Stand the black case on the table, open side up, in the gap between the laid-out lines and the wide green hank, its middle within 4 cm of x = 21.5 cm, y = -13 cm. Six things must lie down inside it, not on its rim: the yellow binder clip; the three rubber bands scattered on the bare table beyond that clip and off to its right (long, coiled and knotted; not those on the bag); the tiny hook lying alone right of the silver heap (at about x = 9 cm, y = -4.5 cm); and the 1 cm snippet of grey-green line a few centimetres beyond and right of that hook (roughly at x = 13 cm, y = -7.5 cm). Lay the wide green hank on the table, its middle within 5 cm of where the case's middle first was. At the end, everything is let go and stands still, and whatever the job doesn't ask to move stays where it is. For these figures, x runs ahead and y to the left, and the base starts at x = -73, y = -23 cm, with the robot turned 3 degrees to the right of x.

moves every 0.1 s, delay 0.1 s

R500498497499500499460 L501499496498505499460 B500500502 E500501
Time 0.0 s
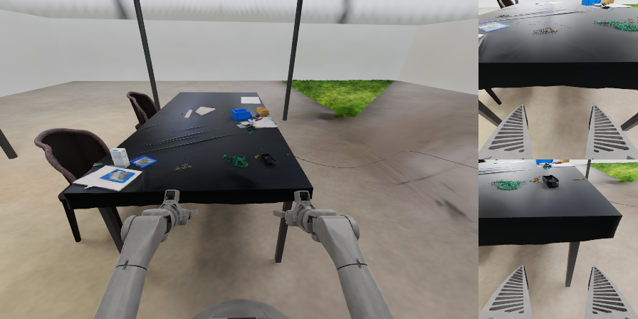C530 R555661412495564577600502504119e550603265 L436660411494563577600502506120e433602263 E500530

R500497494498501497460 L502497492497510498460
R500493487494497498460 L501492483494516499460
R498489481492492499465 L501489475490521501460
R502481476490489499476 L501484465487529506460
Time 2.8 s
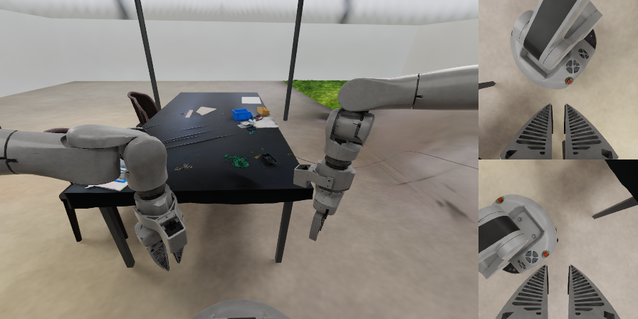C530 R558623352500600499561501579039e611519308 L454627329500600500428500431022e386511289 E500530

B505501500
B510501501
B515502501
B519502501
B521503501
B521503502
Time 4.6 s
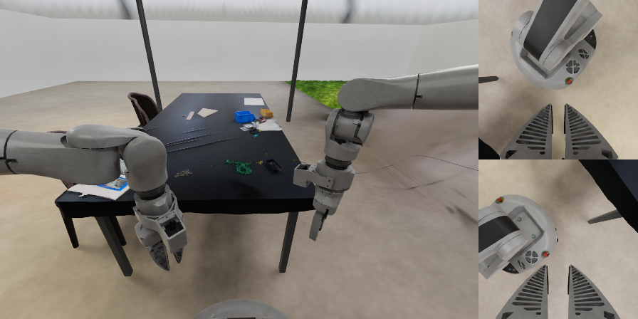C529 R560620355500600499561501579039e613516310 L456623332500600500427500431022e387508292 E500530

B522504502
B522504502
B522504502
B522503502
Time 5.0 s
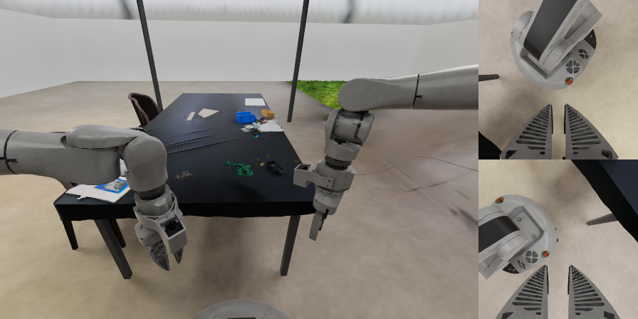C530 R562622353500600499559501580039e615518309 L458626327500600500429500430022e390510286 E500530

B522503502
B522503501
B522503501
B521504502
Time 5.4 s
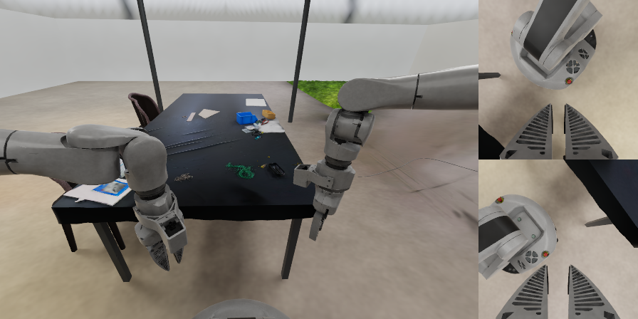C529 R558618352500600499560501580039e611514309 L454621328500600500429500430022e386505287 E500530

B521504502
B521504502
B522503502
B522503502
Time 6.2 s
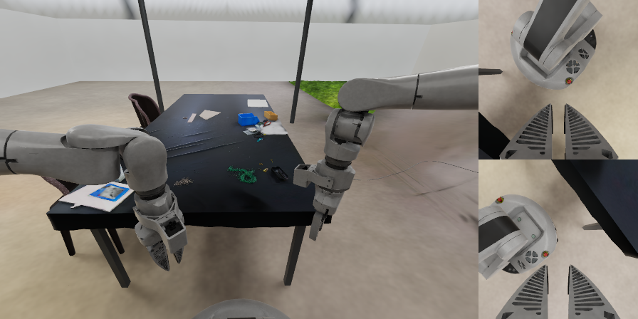C530 R560623351500600499561501579039e613519307 L456627328500600500428500431022e387511288 E500530

B522504502
B522504502
B522503502
B522503502
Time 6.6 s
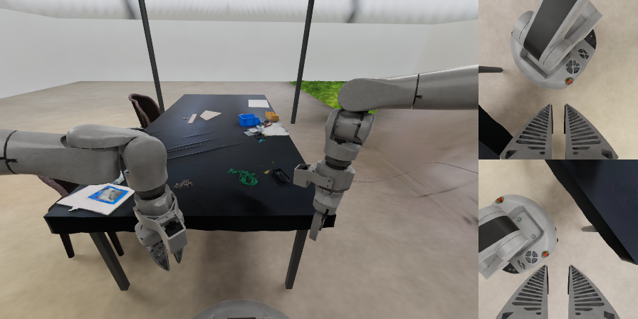C530 R559623353500600499561501579039e612519308 L455627329500600500428500431022e387511289 E500530

B522503502
B522503502
B522504502
B522504502
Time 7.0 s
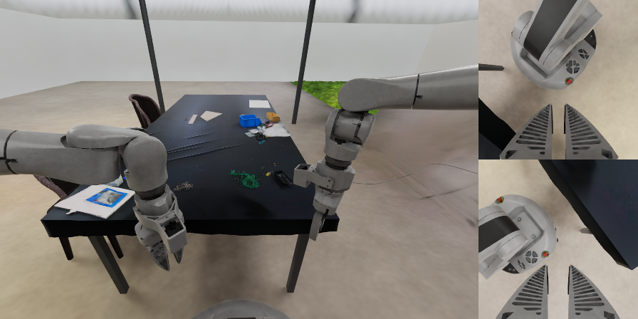C530 R559625353500600499561501579039e611520309 L455628331500600500427500431022e386512291 E500530

B522504502
B522503501
B522503501
B522503502
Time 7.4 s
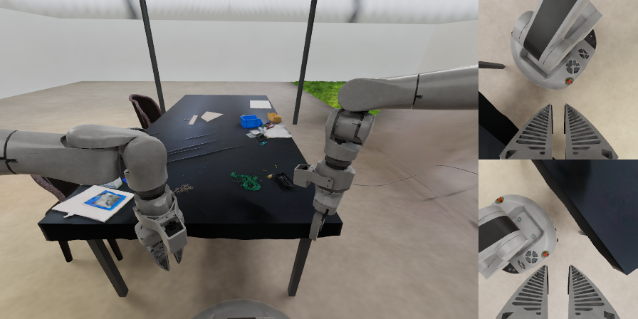C530 R558624350500600499562501579039e611520305 L454628328500600500427500432022e385512288 E500530

B522503502
B522504502
B522504502
B522504502
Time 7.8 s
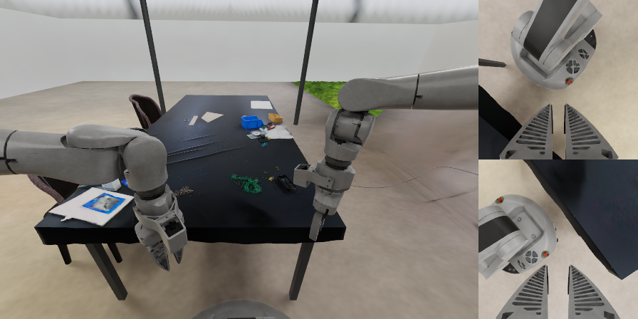C530 R560623353500600499561501579039e612519308 L456627329500600500428500431022e387511289 E500530

B522504502
B522503502
B522503501
B522503501
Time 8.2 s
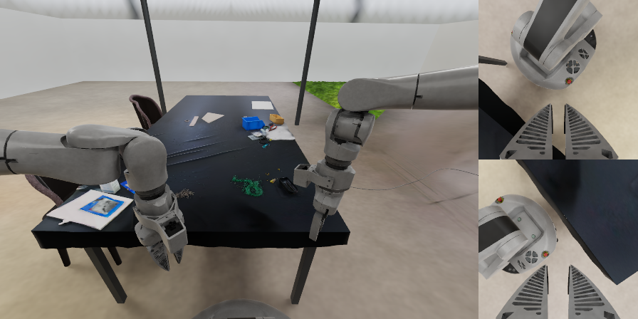C530 R563620351500600499561501579039e616516307 L459624328500600500428500431022e390508287 E500530

B522503502
B522504502
B522504502
B522504502
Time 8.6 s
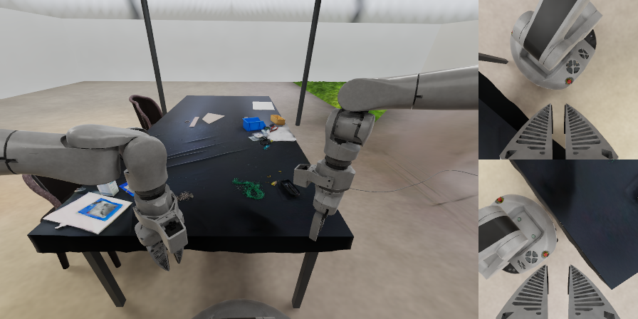C530 R559623351500600499561501579039e611519306 L454627328500600500427500431022e386511288 E500530

B522503502
B522503502
B522503502
B522503502
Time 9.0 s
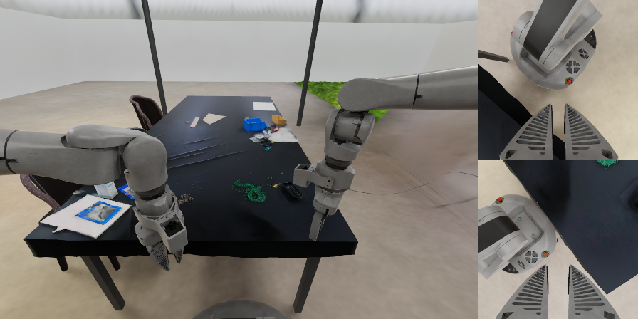C530 R556622351500600499561501579039e609517307 L452625329500600500427500431022e383509289 E500530

B522504501
B522504502
B522504502
B522503502
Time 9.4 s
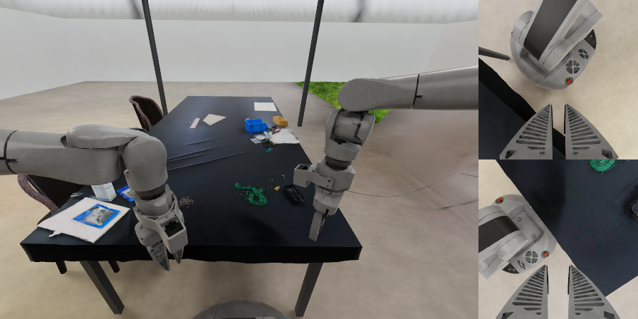C530 R564627349500600499561501579039e616523304 L459631326500600500427500431022e391515286 E500530

B522503502
B522503502
B522503502
B522503501
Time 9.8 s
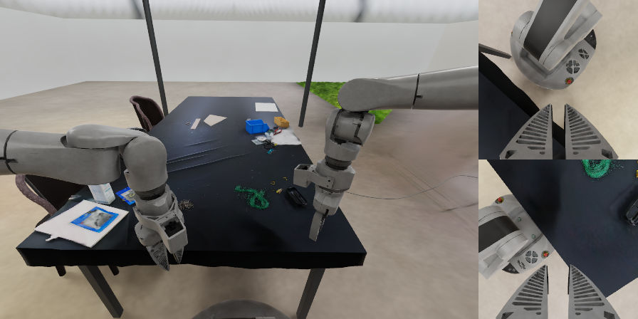C531 R559625348500600499561501579039e611521304 L455629325500600500428500431022e386513285 E500530

B522504501
B522504502
B522504502
B522503502
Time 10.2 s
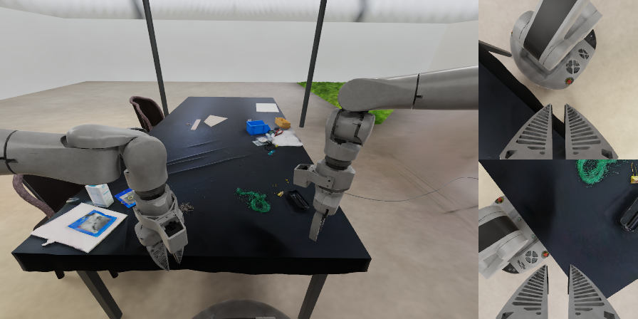C530 R558622353500600499563501578039e610518307 L454626332500600500426500433022e384510293 E500530

B522503502
B522503502
B522503502
B522504501
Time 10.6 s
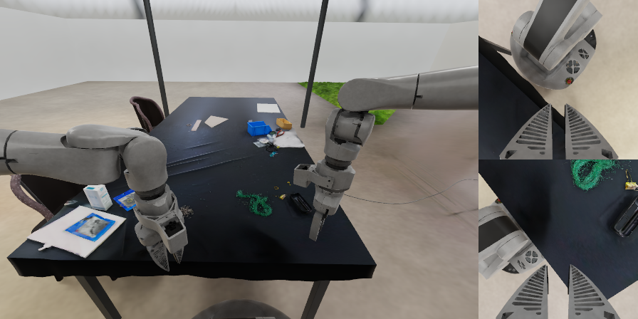C530 R564622348500600499562501579039e616518303 L460626325500600500427500432022e391510286 E500530

B522504502
B522504502
B522503502
B522503502
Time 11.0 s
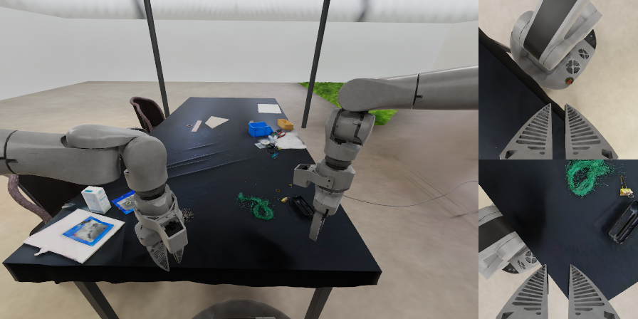C529 R559622351500600499560501580039e613518307 L456626327500600500428500430022e387510286 E500530

B522503502
B522503502
B522504501
B522504501
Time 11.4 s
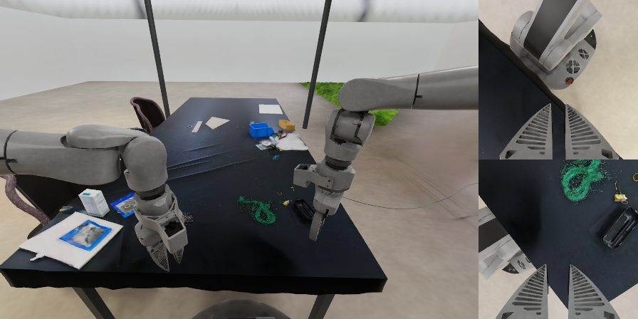C530 R561619355500600499561501579039e613515310 L456622331500600500428500431022e388507291 E500530

B522504502
B522503502
B522503502
B522503502
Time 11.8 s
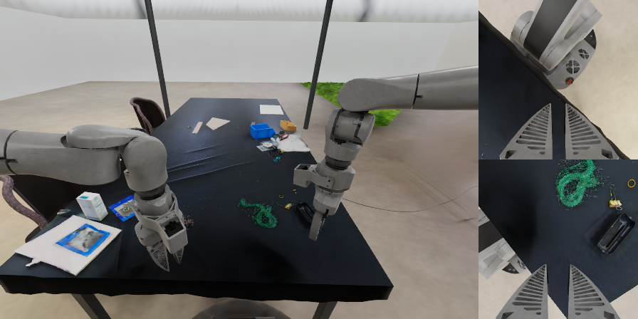C530 R560623351500600499561501579039e613519307 L456627327500600500428500431022e387511287 E500530

B522503502
B522503502
B522503501
B522504502
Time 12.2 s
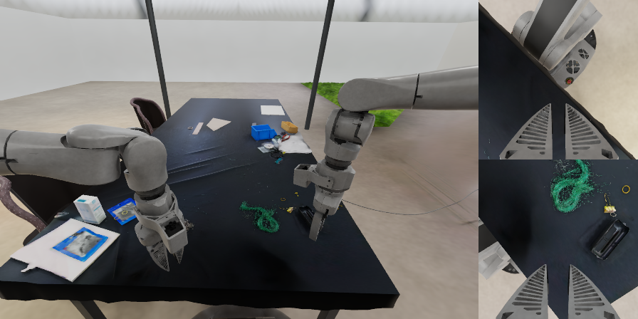C530 R561624348500600499562501578039e613520303 L456628327500600500426500432022e387512288 E500530

B522504502
B522504502
B522503502
B522503502
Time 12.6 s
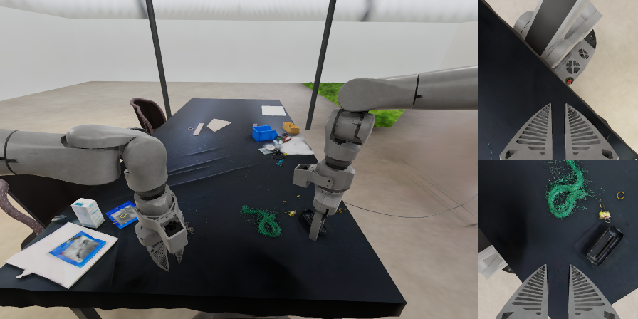C529 R558623349500600499562501578039e610519304 L453627327500600500427500432022e384511288 E500530

B522503502
B522503501
B522504501
B522504502
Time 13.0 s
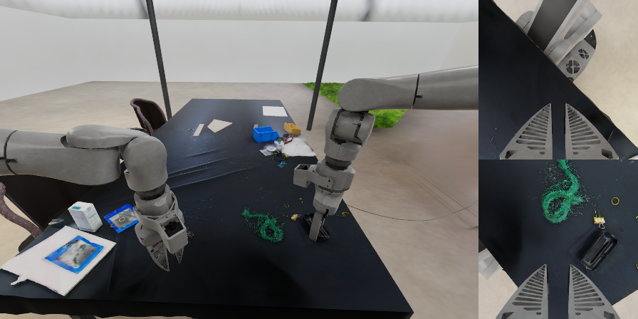C529 R559623351500600499562501579039e611519306 L455626329500600500427500432022e386511289 E500530

B522504502
B522503502
B522503502
B522503502
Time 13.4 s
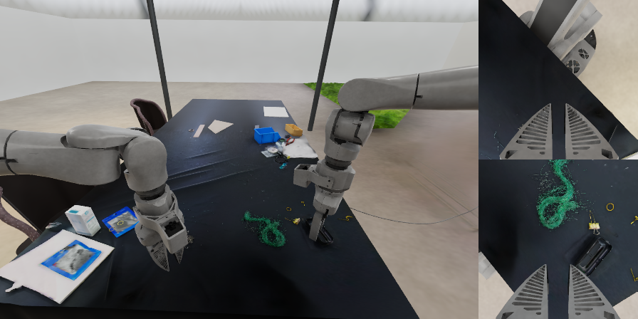C530 R559622351500600499562501578039e611517306 L455625330500600500427500432022e385509291 E500530

B522503502
B522503502
B522503502
B522503501
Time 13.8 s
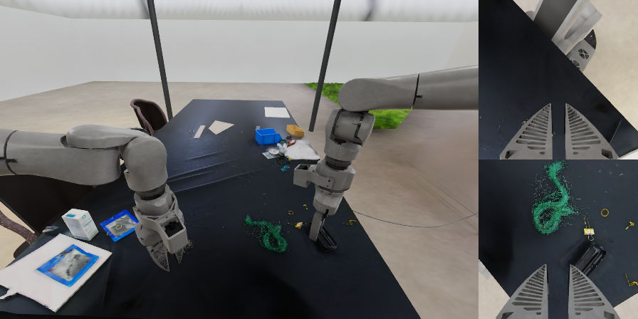C529 R560622355500600499560501580039e614518311 L457626331500600500428500430022e388510290 E500530

B522504501
B522504502
B522504502
B522503502
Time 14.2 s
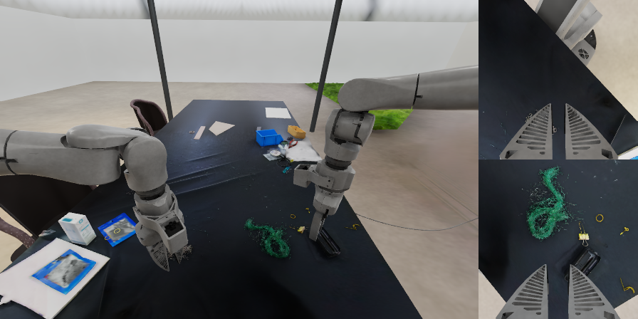C530 R561621349500600499561501579039e613517305 L456625327500600500427500431022e388509287 E500530

B522503502
B522503502
B522503502
B522504502
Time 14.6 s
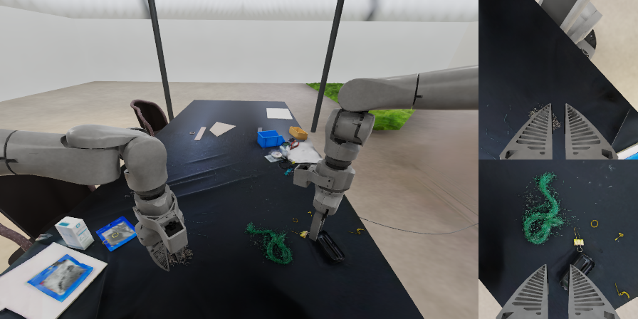C530 R558623348500600499560501580039e611519304 L454627324500600500428500430022e386511284 E500530

B522504502
B522504501
B522503501
B522503502
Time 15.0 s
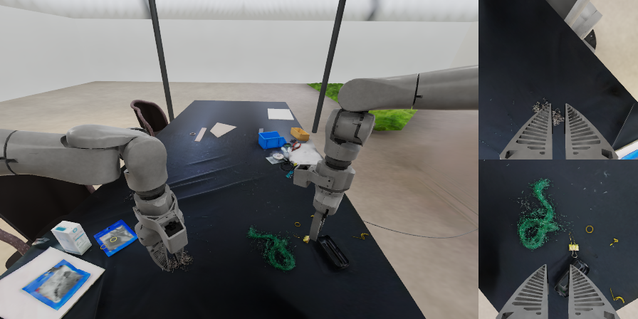C530 R560622352500600499561501579039e612517308 L456625329500600500428500431022e387509289 E500530

B522503502
B522503502
B522503502
B522503502
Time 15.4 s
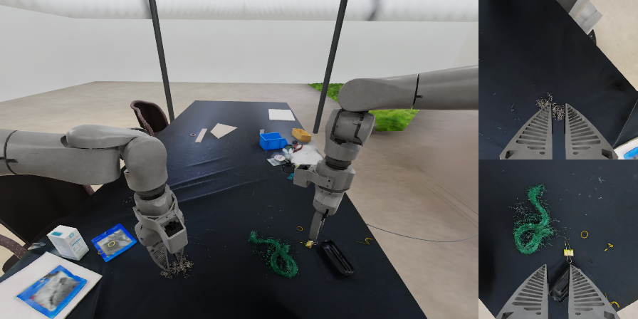C530 R562624350500600499562501579039e614520305 L458627328500600500427500432022e389512288 E500530

B522503502
B517503501
B512503501
B508502500
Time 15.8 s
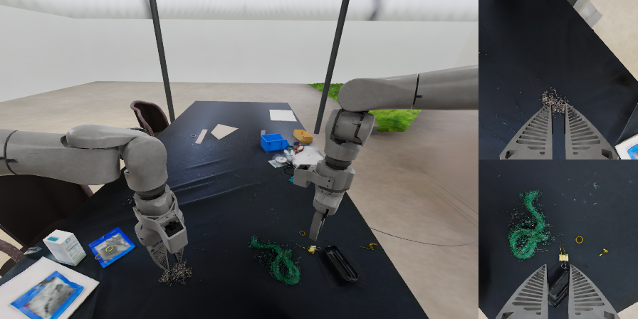C530 R558623354500600499561501579039e610519309 L453627330500600500428500431022e385511290 E500530

B505502500
hold
hold
hold
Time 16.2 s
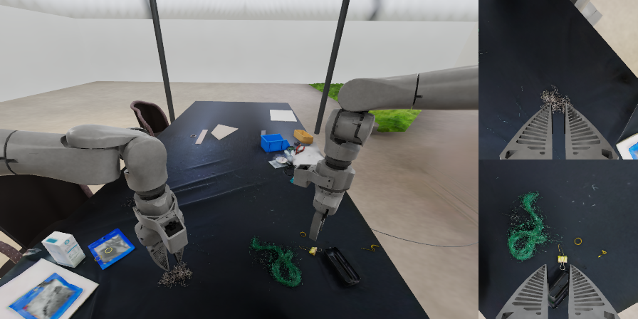C530 R560623348500600499561501579039e612519303 L456627325500600500427500431022e387511285 E500530

hold
R505505502
R510509503501500500500
R509518502e506501494
R504526501e503500497
R500523504
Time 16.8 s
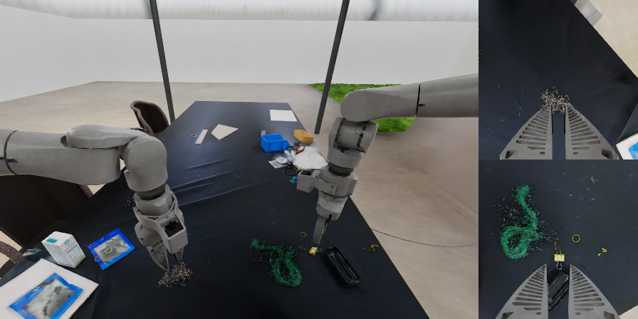C530 R563629348500600499562500579039e614521302 L456627325500600500427500431022e387511285 E500530

R499522503
R500518499
R500513498e498493501
R501507500e499490501
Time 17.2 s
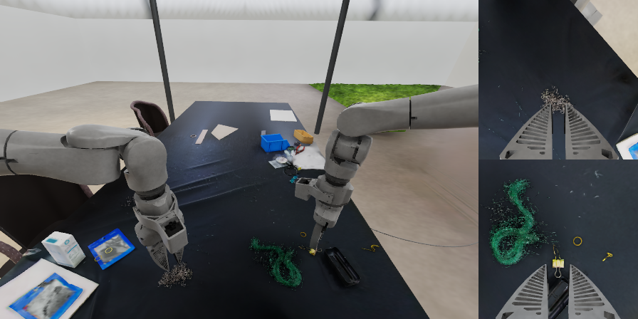C530 R563637349500600500561500579039e613522302 L456627325500600500427500431022e387511285 E500530

R496497505
R498499501
hold
hold
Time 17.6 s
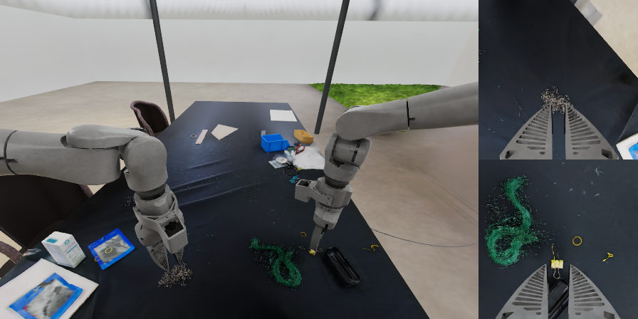C530 R563638350500600500561499579039e613520303 L456627325500600500427500431022e387511285 E500530

hold
R499507498500501501500
R499514498
R500518497
R501519498499501500500e496501504
R502514500e496497504
